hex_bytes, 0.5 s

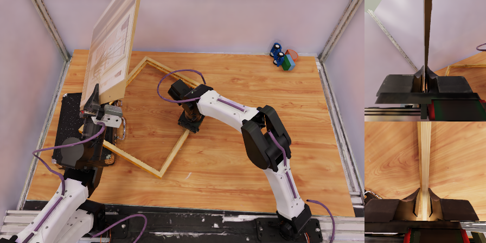R 7 914 517, 1 95 30, 86 15 -48, 22. L -242 619 482, 17 -43 89, 83 55 11, 6. Camera 950, -1 86 52, 100 2 0

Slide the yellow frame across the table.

9119646DD82D7E4746FFF800800800800800800FFF
